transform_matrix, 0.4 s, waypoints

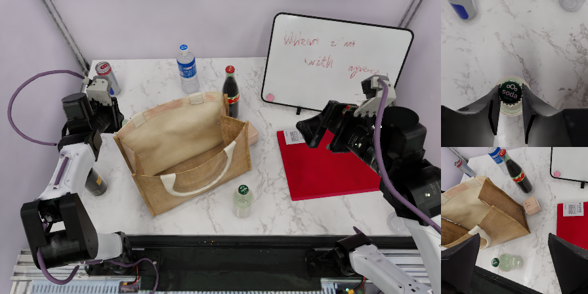R 228 -184 372, 85 41 -33, 25 -86 -45, 85. L 397 349 167, 86 -9 -51, -9 -100 3, 25. Camera -157 -1 970, 48 4 -87, 1 -100 -4
right matrix: 0.466 0.246 0.850 0.228 -0.298 -0.861 0.412 -0.184 0.833 -0.446 -0.328 0.372; gripper: 0.085
left matrix: 0.509 -0.093 0.856 0.397 -0.025 -0.995 -0.094 0.349 0.861 0.027 -0.509 0.167; gripper: 0.025

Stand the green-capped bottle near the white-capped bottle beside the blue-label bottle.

right matrix: 0.465 0.246 0.850 0.228 -0.298 -0.861 0.412 -0.184 0.834 -0.445 -0.327 0.372
left matrix: 0.445 -0.095 0.890 0.404 -0.040 -0.996 -0.086 0.351 0.895 0.003 -0.447 0.197; gripper: 0.000
